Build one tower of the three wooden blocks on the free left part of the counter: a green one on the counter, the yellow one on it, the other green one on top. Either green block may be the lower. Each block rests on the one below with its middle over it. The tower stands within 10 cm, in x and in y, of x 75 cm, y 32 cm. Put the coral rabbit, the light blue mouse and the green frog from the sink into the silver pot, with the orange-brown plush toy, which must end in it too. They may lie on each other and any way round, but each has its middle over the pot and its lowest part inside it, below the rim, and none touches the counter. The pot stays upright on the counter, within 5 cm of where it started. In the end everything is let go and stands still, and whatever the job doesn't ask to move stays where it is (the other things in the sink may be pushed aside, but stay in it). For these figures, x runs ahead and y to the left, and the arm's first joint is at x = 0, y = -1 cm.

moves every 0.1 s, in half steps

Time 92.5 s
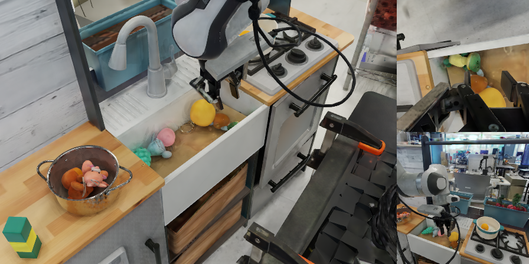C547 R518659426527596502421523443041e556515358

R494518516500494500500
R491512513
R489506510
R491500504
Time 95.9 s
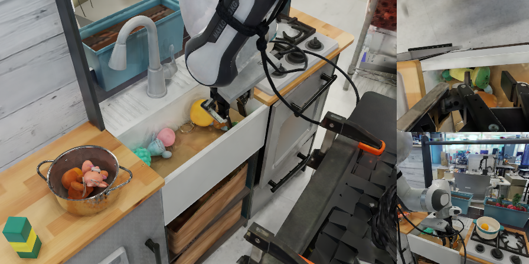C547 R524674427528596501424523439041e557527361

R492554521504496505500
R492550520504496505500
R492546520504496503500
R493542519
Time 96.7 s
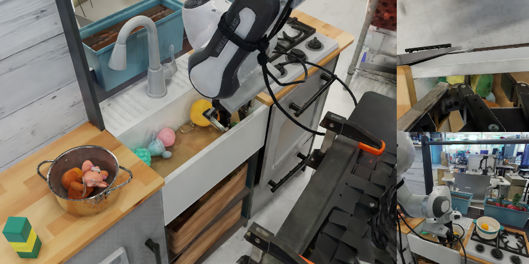C547 R525681427528596501424523439041e558532362

R493526514502496504500
R493524517502496504500
R493522517504496503500
R493522517502496504500
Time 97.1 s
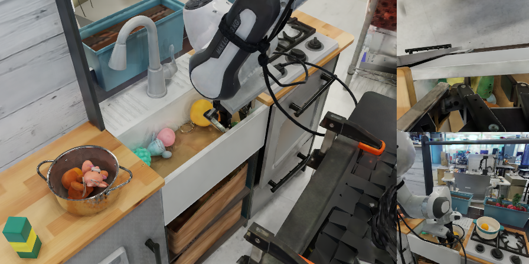C547 R525681427528596501424523439041e558533362

R492522515502496504500
R492520515
R492514511
R493508508
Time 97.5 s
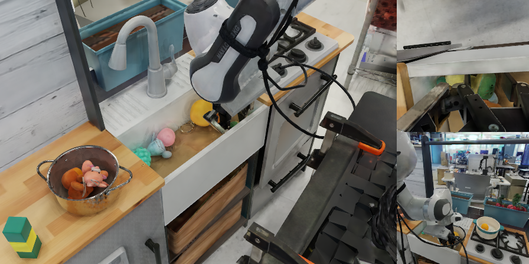C547 R525684428527596502425522438041e558536362

R495502503
hold
hold
hold
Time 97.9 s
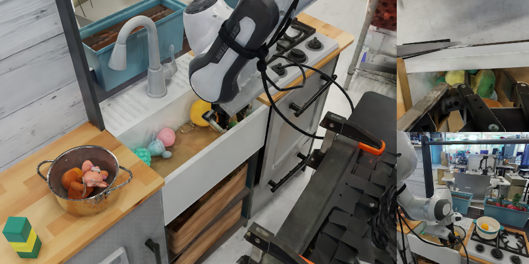C547 R524684429526596503425522438041e558537362

hold
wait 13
R500498500500500500460
R500496500500500500460
R500496500500500500463
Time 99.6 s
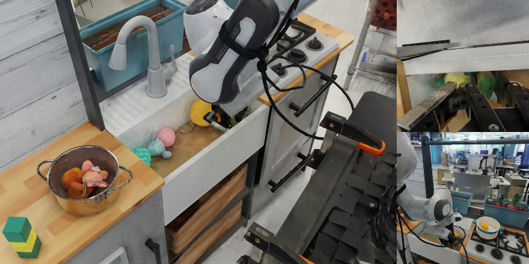C547 R524684429526596503425522438022e558537362

R500496500500500500473
R498496501500500500484
R498496501502500499487
R498496501500500500487
R500498500500500500487
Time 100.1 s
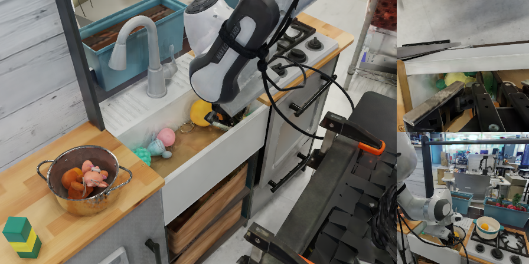C547 R524684429526596503425522438013e558536362

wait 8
R496474500
R491448500
R484406499
R480372496
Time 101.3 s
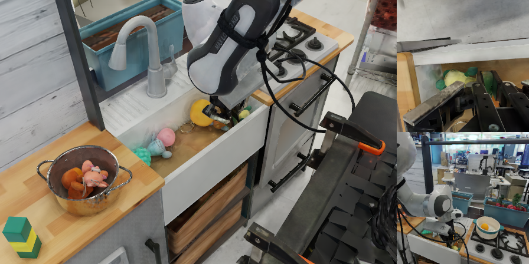C547 R522677430525597503425522438013e558530362

R475348485
R475334476
R460344453498498496490
R445358436496496497490
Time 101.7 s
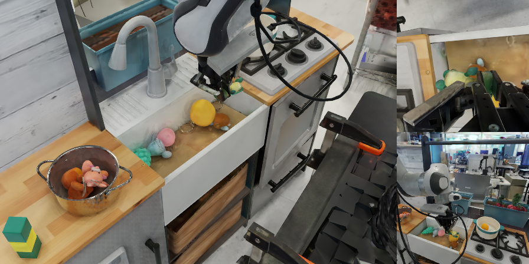C547 R515655429523597505425521437013e557514359

R438394426497496499490
R437426424499496498490
R442448430
R462470449500500496490
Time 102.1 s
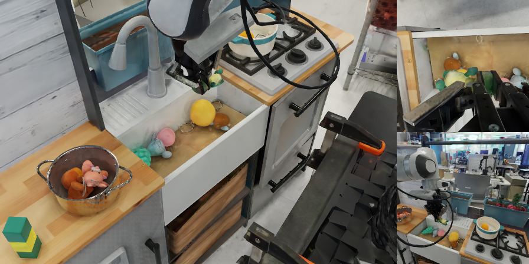C547 R503643418521598505428519433013e555503353

R461474455501500497490
R454474455
R444470452502500499490
R454472460
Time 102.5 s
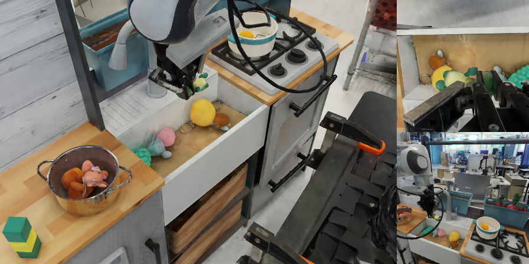C547 R495640411520598506430518431013e553501349

R450476455501500497490
R449478453501500497490
R440482449502500499490
R450484460
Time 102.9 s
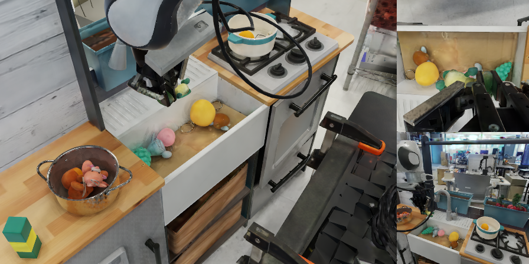C547 R486638403518598506431517429013e551500345

R446488457503500496490
R442492457503500496490
R433494452504500498490
R443496465
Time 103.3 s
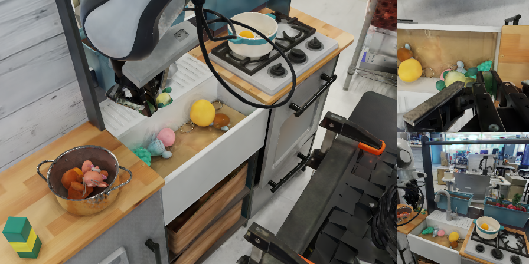C547 R478636394516598507433516427013e548499341

R441500464504500498490
R437504461
R428506457504500498490
R438510468
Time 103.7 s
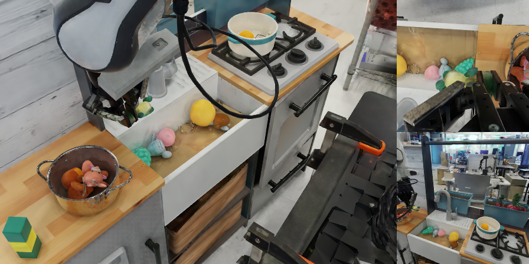C547 R469634386514599507435515426013e546500338

R433514466505500497490
R430516465505500497490
R423516459506500499490
R434514469
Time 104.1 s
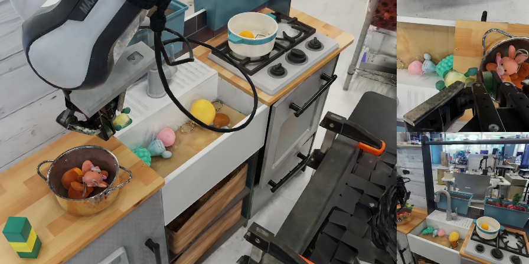C547 R460634378513599508437514424013e543502334

R433514468505500497490
R430514465505500497490
R423514459506498499490
R434516469
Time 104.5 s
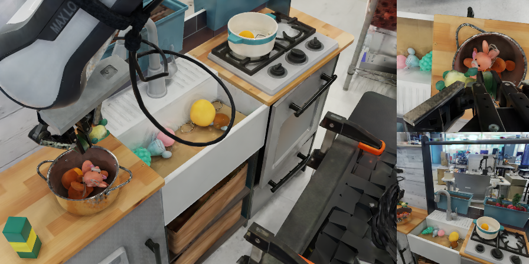C547 R451634370511599509439514422013e540506331

R437536479
R439554489505502497490
R453552503
R465564519
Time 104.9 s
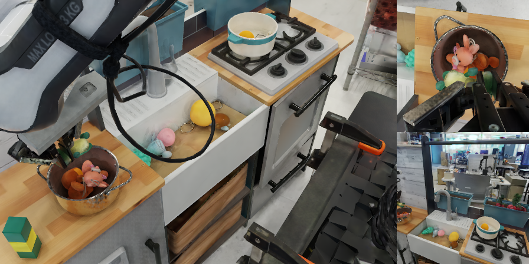C547 R445638366510599509440514421013e537513329

R476564529504504498490
R481562535504504498490
R487550533504504498490
R487542533
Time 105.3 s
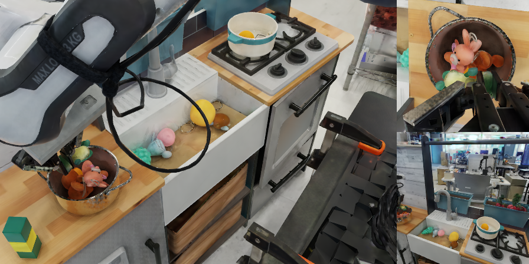C547 R444645368510599509439514422013e536521330

R489536532
R490532529
R491530528
R492530526
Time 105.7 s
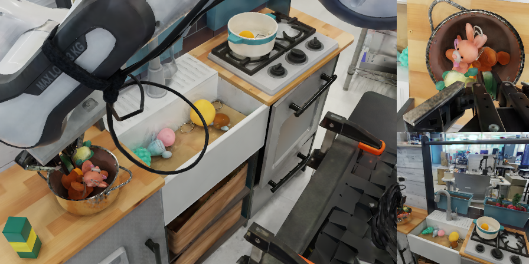C547 R443648371510599510438514423013e536525331

R494528525
R496526520
R500526513
R501522511
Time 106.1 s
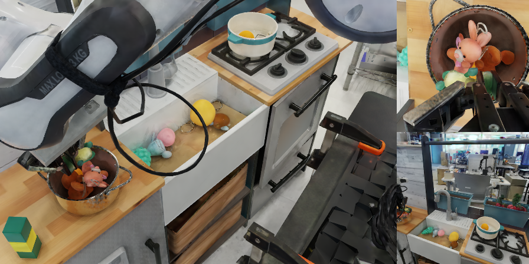C547 R443651372510599510438514423013e536528331

R499516512
R497514512
R497512512
R497512512
R497512512
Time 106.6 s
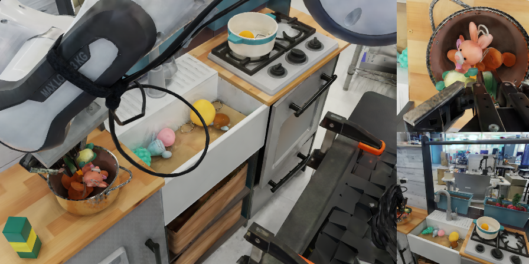C547 R444652372511599510439514422013e536529331

R494510512
R490502511
R487496511
R488490508
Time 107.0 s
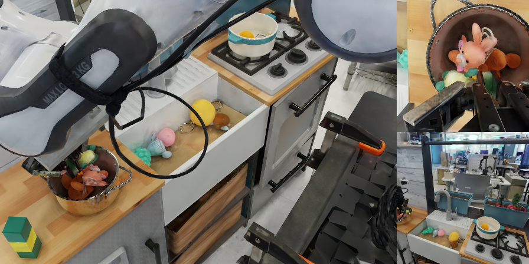C547 R444653373512599510439515422013e536532331

R493490503
R496494502
hold
hold
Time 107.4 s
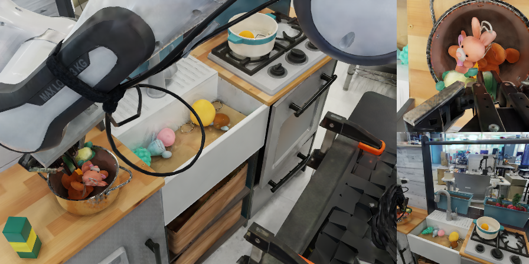C547 R443652374511599511439515423013e536532331

hold
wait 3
R502500499500500500528
R502500499500500500528
R502500499500500500527
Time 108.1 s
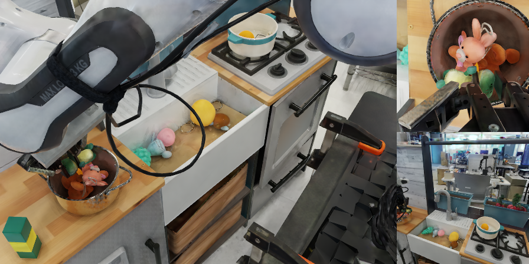C547 R443652374511599511439515423028e536532331

R502500499500500500517
R502500499500500500507
hold
hold
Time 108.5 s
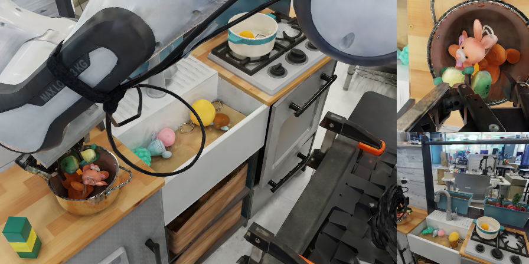C547 R443653374511599511439516422041e536532331

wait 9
R501474497
R503452496
R512416503500500500506
R523388511500500500506
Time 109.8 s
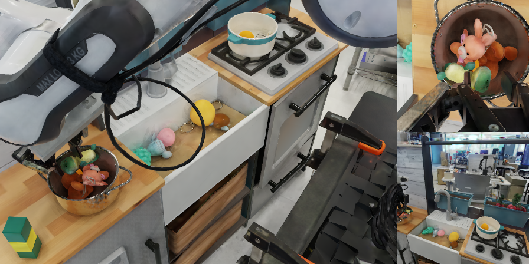C547 R442647374511599511439515422044e536527332

R543410530500498504500
R563444548498494510500
R576480557497492512500
R582510560495492513500
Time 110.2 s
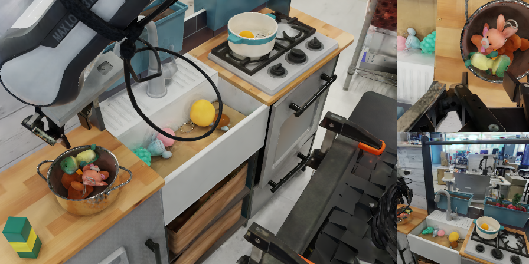C547 R448638383506599512440513421047e540514335

R580522557495490513500
R570524549495490513500
R560530542494490516500
R552534539494490516500
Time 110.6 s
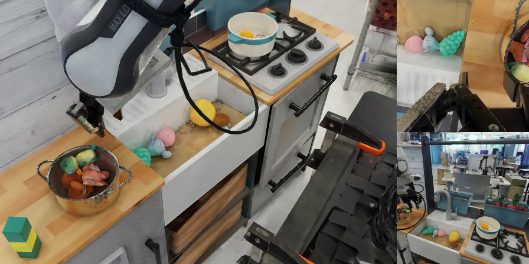C547 R460644394499599512442509419047e544510342

R547538538494490516500
R542544537494490516500
R538552537495490518500
R531558536495490518500
